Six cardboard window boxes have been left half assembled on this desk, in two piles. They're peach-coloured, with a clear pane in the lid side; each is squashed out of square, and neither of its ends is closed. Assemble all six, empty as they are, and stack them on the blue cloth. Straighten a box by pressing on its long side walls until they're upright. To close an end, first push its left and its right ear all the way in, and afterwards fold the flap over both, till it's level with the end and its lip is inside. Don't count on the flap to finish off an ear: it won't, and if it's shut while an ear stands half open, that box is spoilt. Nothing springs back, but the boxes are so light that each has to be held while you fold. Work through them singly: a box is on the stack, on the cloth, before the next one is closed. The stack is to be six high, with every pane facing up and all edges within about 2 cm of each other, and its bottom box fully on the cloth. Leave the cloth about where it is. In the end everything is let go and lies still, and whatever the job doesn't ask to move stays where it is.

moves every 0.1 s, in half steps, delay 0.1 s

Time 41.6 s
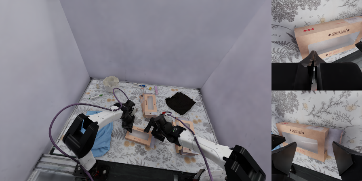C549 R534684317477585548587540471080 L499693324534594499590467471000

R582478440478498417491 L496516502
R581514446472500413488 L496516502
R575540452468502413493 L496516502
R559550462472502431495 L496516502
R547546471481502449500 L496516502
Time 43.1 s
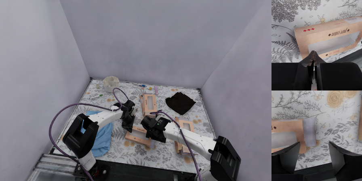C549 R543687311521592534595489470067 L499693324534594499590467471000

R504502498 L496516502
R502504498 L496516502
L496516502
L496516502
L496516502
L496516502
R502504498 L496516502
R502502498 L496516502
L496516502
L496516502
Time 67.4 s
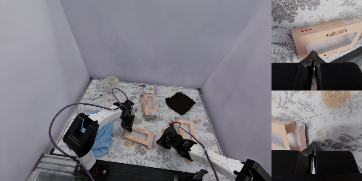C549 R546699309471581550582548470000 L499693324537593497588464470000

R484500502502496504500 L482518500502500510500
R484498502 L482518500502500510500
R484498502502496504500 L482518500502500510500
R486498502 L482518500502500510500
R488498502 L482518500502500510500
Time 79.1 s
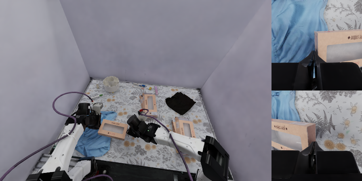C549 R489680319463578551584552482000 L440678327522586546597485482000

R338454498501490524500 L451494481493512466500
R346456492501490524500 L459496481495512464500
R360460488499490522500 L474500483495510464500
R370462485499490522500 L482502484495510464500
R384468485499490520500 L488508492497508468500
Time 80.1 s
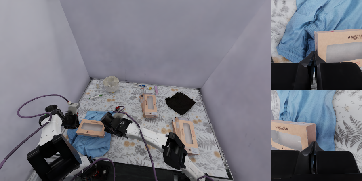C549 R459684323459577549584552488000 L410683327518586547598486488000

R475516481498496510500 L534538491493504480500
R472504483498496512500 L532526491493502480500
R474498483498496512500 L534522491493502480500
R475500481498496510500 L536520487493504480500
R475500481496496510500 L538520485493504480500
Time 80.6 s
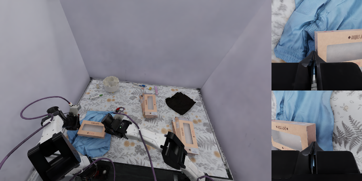C549 R459686323459577549584553488000 L410685328518586547598486488000

R477500481496496510500 L538520485491504480500
R477498481496496510500 L538518487493504480500
R478494485498496510500 L534512489494502482500
R476488489500496510500 L532506491498502484500
R476482495500496512500 L530500493500502486500
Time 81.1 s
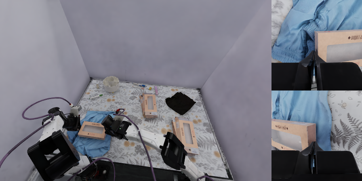C549 R459688322460578548585552487000 L410688327520587545598483489000

R476480495500496512500 L528500493500502486500
R476480495500496512500 L528498493500502486500
R476478497500496512500 L526498495500502486500
R476478497500496512500 L526498495500502486500
R476478497500496512500 L526498495498502486500
R476478497500496512500 L526498495498500486500
R474478495500496512500 L526496495498500486500
R476478497500496512500 L526496493500500486500
R476476497500496512500 L526496495500500486500
R476476495500496512500 L526496495498500486500
R476476497500496512500 L526496495500500488500
R474476493500494512500 L530494495502502484500
R474476489498492514500 L532490499505502480500
R472480489500492514500 L532494499505502480500
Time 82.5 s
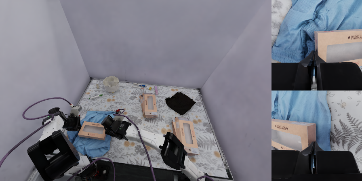C549 R459689322460578548585551487000 L411688327521587545598483487000

R470482489500492514500 L532496497505502480500
R472490493500494514500 L532504495502502482500
R474494497502496512500 L530512491500502484500
R480500503502496510500 L526518489498502486500
R484504506504498508500 L520520489498502490500
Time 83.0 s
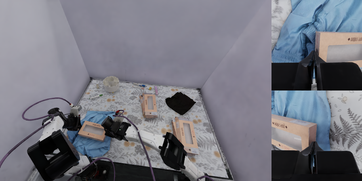C549 R459691319459579545585551488000 L411688328523585548597482485000

R506500510504500504500 L496516494496500498500
R526500511504504500500 L472512497494496504500
R528498511 L474510495492494504500
R528496509504504496500 L476504495494496504500
R528496509502504492500 L478496499496496506500
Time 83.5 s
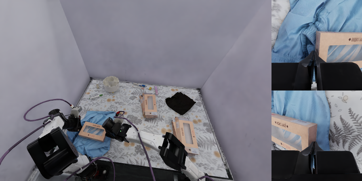C549 R459692319457577546583554488000 L410692328524585547597481486000

R528496509502504492500 L480494499498496508500
R528496509502504492500 L480492499498496508500
R528496509502504492500 L480492499498496508500
R528496509500502492500 L480492499498496508500
R526496507500502490500 L480494499498498508500
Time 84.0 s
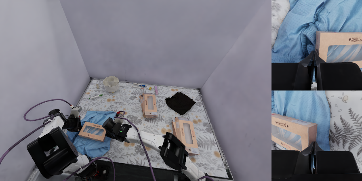C549 R459692319456577546583554488000 L410691328524585546597480486000

R524498507500502490500 L480496501498498508500
R522498507500502492500 L480496503500498508500
R520498505500502492500 L478498505500498510500
R516498506500502494500 L478498507502498510500
R514502506502502494500 L476498511504498512500
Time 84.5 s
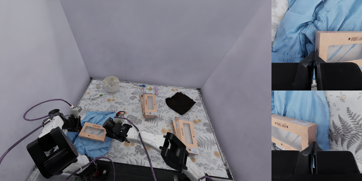C549 R460692318457578546584553488000 L411691326525586544597478487000

R512502508 L478498513504500510500
R510502508 L480496513506500510500
R508502508 L482496512506500508500
R504502506 L488498510504500506500
L494500506
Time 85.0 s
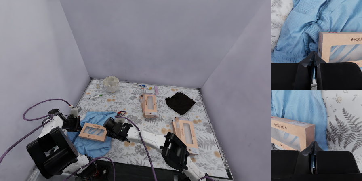C549 R461692319459578547585552487000 L409691327522587545598482488000

L498500504
hold
hold
hold
hold
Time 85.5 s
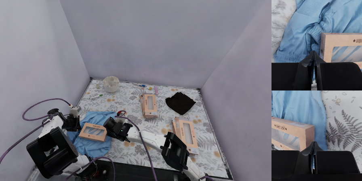C549 R462692320460578547585551488000 L408691328521586546598483488000

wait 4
R520490489494498494500 L500480496498502494500
R540478481488496490500 L500460492498502490500
R536430483490496494500 L492424498500502492500
R522380493494496504500 L488404498504502494500
R514372498498496508528 L504412496504502494540
R512382500498496510528 L520428491506502494540
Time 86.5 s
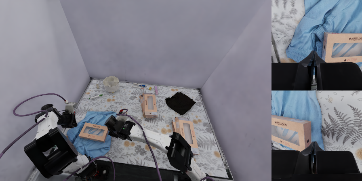C549 R466678319460579547586550488015 L402676331518586548598486487023

R544430491494494502524 L555466477502502490540
R572474486490494496500 L577488470502500488540
R598490485488494492500 L587496470506500492540
R608488487488494494500 L595506467506498492532
R622478483488492494500 L591508466506494496511
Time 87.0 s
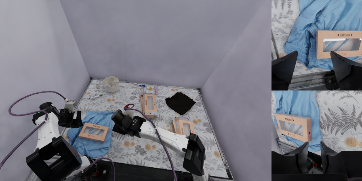C549 R480672318462581545587548487028 L412673326519585549598486486083

R637474476486490492500 L587508466506490502505
R657474472484488492500 L593510463504488502500
R667476472484486492500 L595512459504484504500
R679484469484486492500 L597514461506478504500
R687488465482484490500 L597516461508472506500
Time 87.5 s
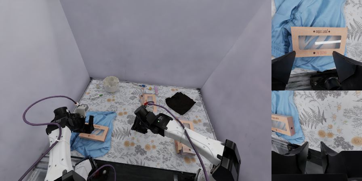C549 R513664317465584541589544485028 L432672320516582555599491486088

R691492463482482492500 L601512467514472504500
R693492463482480492500 L599508473518470504500
R691496463482480494500 L605506477520474499500
R685494463482480494500 L612504481522478495500
R673488473486480496500 L614500485518480494500
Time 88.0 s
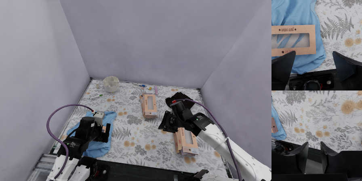C549 R559658316471587540591538482028 L462670310520575563597495475088

R662480482490480498500 L614488491520478491500
R646490484488482500500 L602488495518476494500
R634492490488484504500 L598484499518478494500
R616498493488484506500 L586480504520478489500
R604504495488484508500 L580480502520482487500
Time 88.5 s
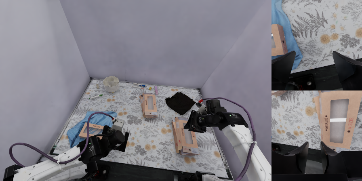C549 R592657316477590537592532478028 L484671303520574564596499471088

R586506500492486510500 L572486502520486489500
R576502504496490510500 L568490500518490490500
R556520502496492508500 L538508503512492498500
R540540501496494506500 L510526506508492504500
R516538502496494508500 L494522510508492504500
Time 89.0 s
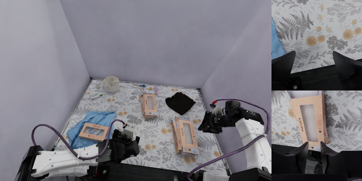C549 R608659315480591535593529477028 L493673301520573566596500471088

R500532504496494510500 L490514510508492504500
R494516510498496510500 L488512510508494504500
R492512512498496510500 L486512510508494504500
R492512510496498512500 L486510510508494504500
R490512508496498512500 L486510510508494504500
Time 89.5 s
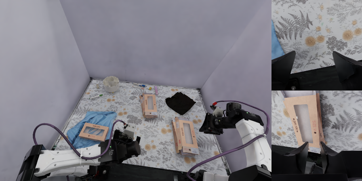C549 R609662314479592534593529479028 L493674301519572567596501472088

R490510508496498512500 L488510508506496504500
R492504506498500510500 L492506506504496502500
R494498504 L496502504
R498496502
R498494500
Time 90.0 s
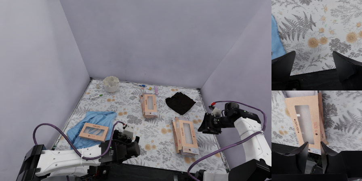C549 R608663315475591532592533479028 L492675302516570569597502474088

R500496500
hold
hold
hold
hold
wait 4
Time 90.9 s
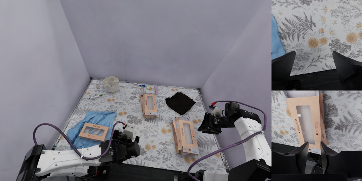C549 R608663315474591533592534479028 L492675302516570569597502475088

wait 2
R507500538506500504500
R512500576512498510500
R515512600512498516500
R515526606512498518500
R511532598509500520500
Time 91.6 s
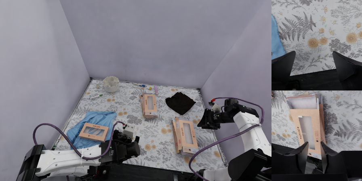C549 R611664326469589534590539480028 L492675302516570569597502475088

R509530596509500520500
R513530602510500518500
R517532602510500516500
R496538566506500512500
R475542531502498508500
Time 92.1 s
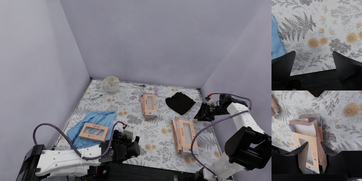C549 R614672343462585535586547481028 L492675302516570569597502475088

R462538505
R460536499
R466530503
R472522505504500500500
R480522505
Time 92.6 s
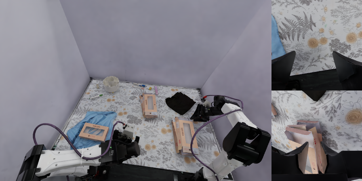C549 R611680342460585533585548480028 L492675302517570569597502474088

R484524500502498502500
R490516500
R490510498
R490510498
R490510496
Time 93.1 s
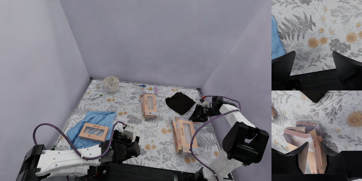C549 R610681343460585534586548480028 L492675302517570569597502474088

R490510496
R490510496
R490508496
R490504498
R492500500
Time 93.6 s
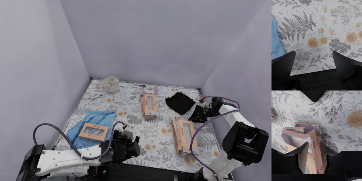C549 R609683342459585533585548480028 L492675302517570569597502474088

R494496502
R496494502
R498496502
R500496500
R500496500
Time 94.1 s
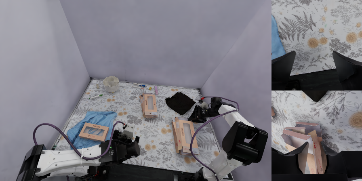C549 R609683342459585533585549481028 L492675302516571569597502474088

R502496500
R502496500
R502496500
R500496500
R502496500
R502496500
hold
R510502498498504492472
R520506495496508486472
R524498495493508466483
R526490493493510446500
R520478495492508432500
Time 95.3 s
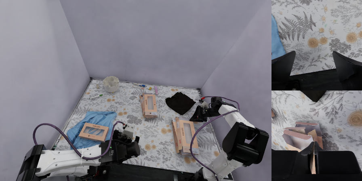C549 R609681342466588533588542479002 L492675302516571569597502474088

R518472498490508424500
R516470498490508428499
R514468498488508432499
R512466496491506444499
R508464494491506452499
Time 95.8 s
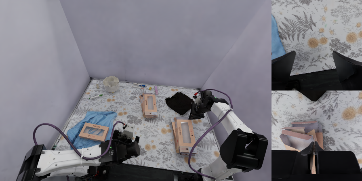C549 R604674343499595530598507483002 L492675302516571569597502474088

R514452490493506466499
R516440492495506476499
R512432500498504488499
R502434504500500496499
R484458502498494498499
